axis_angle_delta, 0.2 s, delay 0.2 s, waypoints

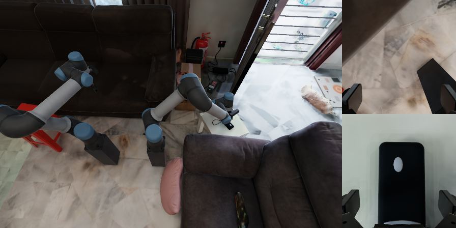R 265 -884 397, -28 -21 -94, -59 81 0, 85. L 328 242 740, -3 0 -100, -68 -73 2, 85. Camera -481 -388 1698, 53 2 -85, 4 -100 0

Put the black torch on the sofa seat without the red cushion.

right position: -0.4 0.0 -1.2; rotation: 0.83 -0.03 -0.55 0.5; gripper: 8.5
left position: 0.0 0.0 0.0; gripper: 8.5
